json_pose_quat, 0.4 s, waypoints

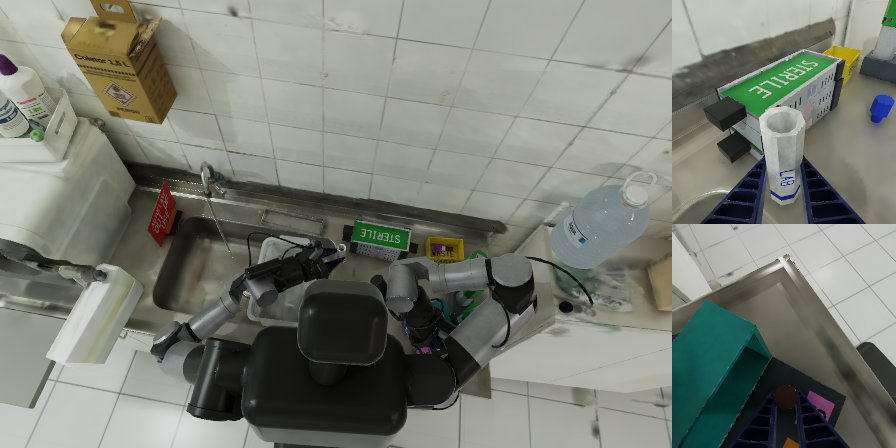R 133 -303 66, -37 -53 -77, -82 57 0, 17. L 397 -16 77, 51 -82 -26, -85 -52 0, 28. Camera -109 -14 1239, 47 1 -88, 5 -100 1
{"right": {"position": [0.133, -0.303, 0.066], "rotation": [0.303, 0.438, -0.831, 0.159], "gripper": 0.017}, "left": {"position": [0.397, -0.016, 0.077], "rotation": [0.298, 0.693, -0.385, 0.531], "gripper": 0.028}}

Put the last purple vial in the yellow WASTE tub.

{"right": {"position": [0.136, -0.295, 0.115], "rotation": [0.303, 0.439, -0.831, 0.159], "gripper": 0.003}, "left": {"position": [0.396, -0.016, 0.077], "rotation": [0.298, 0.693, -0.386, 0.531], "gripper": 0.014}}
